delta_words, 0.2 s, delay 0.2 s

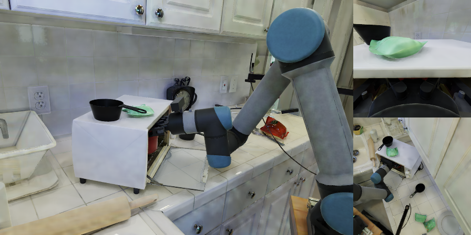R -100 296 766, -94 26 20, 21 0 98, 84. Camera 440, 2 31 95, 100 -7 0

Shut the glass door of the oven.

R right 78 up 16 near 11 ccw 2 tipright 2 close 17
